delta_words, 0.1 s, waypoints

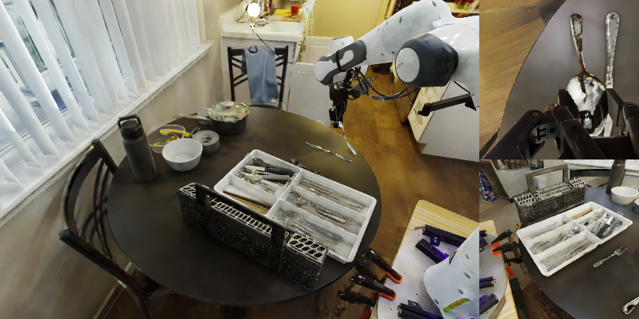R 420 609 967, 17 98 -11, -62 2 -79, 43. Camera 731, -1 64 77, 100 1 0

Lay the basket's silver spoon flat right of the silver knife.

R left 31 down 48 away 26 tipnear 2 cw 1 tipleft 3 close 40
